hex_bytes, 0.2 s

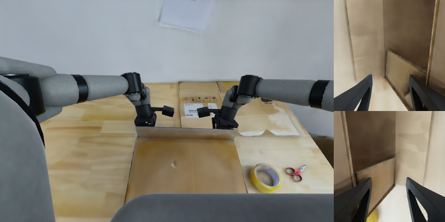R 206 536 370, -22 89 -39, 3 41 91, 45. L -57 536 377, 19 89 -40, -4 -40 -91, 46. Base. Camera 632, 1 72 69, 100 -1 0

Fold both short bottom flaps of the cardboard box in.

8008008008008008007E98088078038008008007C3800800800
